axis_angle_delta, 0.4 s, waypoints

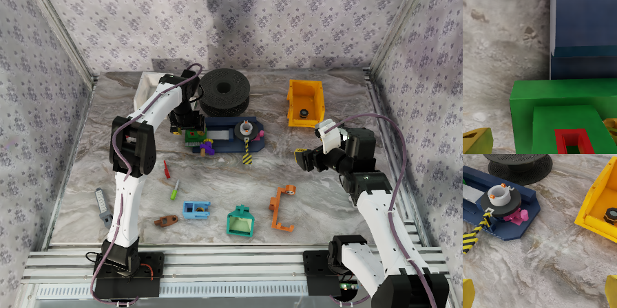R 294 -229 189, 74 42 -53, 49 -87 -1, 80. L 441 150 49, 2 -3 -100, 0 -100 3, 59. Camera -161 -6 947, 49 1 -87, -1 -100 -1

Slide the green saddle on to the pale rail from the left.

right position: 0.0 0.0 0.0; rotation: -0.73 -0.47 -0.50 0.5; gripper: 8.0
left position: -0.5 -0.5 3.5; rotation: 0.75 -0.19 -0.63 0.4; gripper: 5.9
